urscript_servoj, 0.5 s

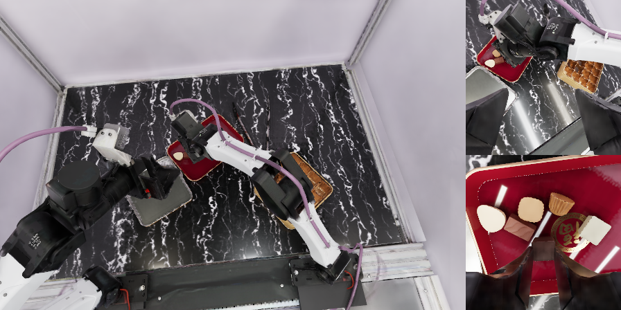R joints 42 133 104 -32 7 11, 401 45 32, 43 24 -87, 50 -87 1, 28. L joints -41 55 67 -35 -3 -26, 234 105 330, 74 -54 -40, -41 -83 37, 87. Camera -19 -45 915, 41 -3 -91, -9 -100 -1
servoj([0.7379, 2.3261, 1.8203, -0.5665, 0.1185, 0.1900]) # right
rq_move(173) # right
servoj([-0.7074, 0.9644, 1.1637, -0.6170, -0.0583, -0.4501]) # left
rq_move(0) # left

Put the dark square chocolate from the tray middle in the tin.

servoj([0.6166, 1.8113, 1.3964, -0.6244, 0.0252, 0.0349]) # right
rq_move(215) # right
